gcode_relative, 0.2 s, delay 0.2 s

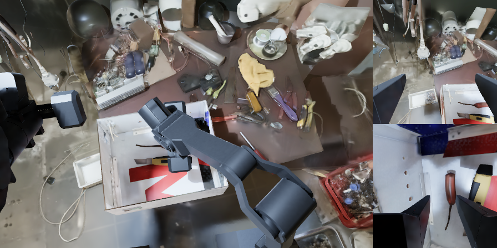R 348 -33 114, 38 -5 -93, -93 4 -38, 32. L 355 222 391, 78 -1 -63, 1 -100 3, 86. Camera 67 -21 866, 39 -5 -92, -14 -99 0

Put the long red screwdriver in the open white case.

T1 G91 G1 X-14.9 Y-46.4 Z21.6 A-0.2 B-0.4 C-8.8 S37.1
